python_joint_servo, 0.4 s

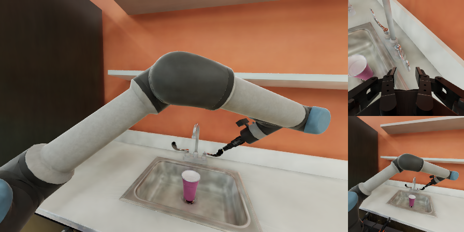R joints -235 -38 50 -79 -50 -124, 660 -442 246, 36 61 -71, 86 -50 1, 36. Camera -62 -324 508, 95 25 -16, 27 -96 6
arm.servo_j([-4.110, -0.657, 0.871, -1.384, -0.873, -2.160])
arm.gripper.move(0.036)

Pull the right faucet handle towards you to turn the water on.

arm.servo_j([-4.106, -0.652, 0.871, -1.385, -0.874, -2.159])
